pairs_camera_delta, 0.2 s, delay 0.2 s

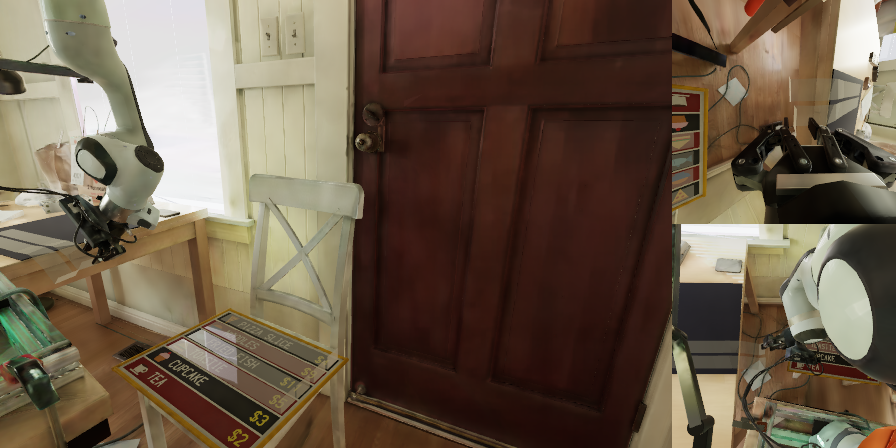R -638 80 885, -65 66 38, -68 -73 10, 40. Camera 325, -1 -96 -29

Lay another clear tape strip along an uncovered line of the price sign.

position x=-11 y=+18 z=+15 rotation rx=-0.4 ry=+2.1 rz=-0.6 grip=+1
